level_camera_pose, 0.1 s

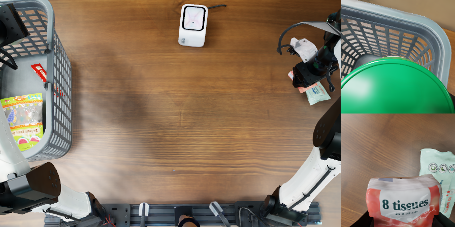R 395 805 359, -2 100 1, 88 2 47, 46. L -373 551 374, -25 76 61, 93 0 38, 68. Camera 904, -1 95 30, 100 1 0
R599701340498600501588502547046 L407638344475576561593500538068

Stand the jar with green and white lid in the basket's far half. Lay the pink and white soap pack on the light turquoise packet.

R604702341498600501590502545042 L402645344475578557592500540063
